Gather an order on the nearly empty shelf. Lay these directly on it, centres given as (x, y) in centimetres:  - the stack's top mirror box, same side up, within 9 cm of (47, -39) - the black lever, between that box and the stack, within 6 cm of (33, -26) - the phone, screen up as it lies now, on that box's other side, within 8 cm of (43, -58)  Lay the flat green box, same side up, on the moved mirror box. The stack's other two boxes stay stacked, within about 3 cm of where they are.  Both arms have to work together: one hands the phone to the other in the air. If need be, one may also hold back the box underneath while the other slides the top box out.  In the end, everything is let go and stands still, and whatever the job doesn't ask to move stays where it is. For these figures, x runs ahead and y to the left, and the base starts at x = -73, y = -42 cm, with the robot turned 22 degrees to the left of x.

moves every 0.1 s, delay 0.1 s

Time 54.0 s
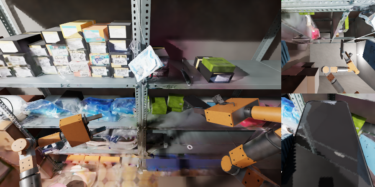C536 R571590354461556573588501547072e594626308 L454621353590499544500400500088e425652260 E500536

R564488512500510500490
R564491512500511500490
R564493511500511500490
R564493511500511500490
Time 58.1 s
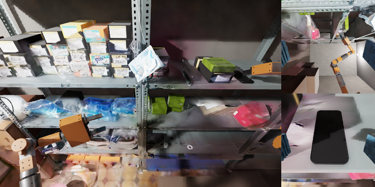C536 R655574406498556583600500502088e635601315 L454621353590500544500400500088e425652260 E500536

R502490477e514501491
R501496489e510501493
R502500497
hold
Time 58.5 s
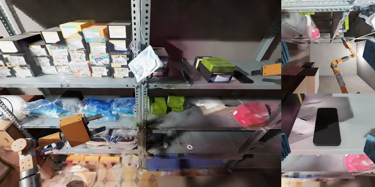C536 R656570397498556583600500502088e640601312 L454621353590500544500400500088e425652260 E500536

hold
hold
hold
hold
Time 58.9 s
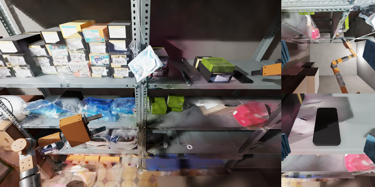C536 R656570397498556583600500502088e640601312 L454621353590500544500400500088e425652260 E500536

hold
hold
hold
hold
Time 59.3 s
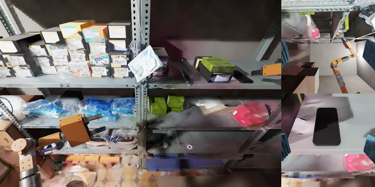C536 R656570397498556583600500502088e640601312 L454621353590500544500400500088e425652260 E500536

hold
hold
hold
hold
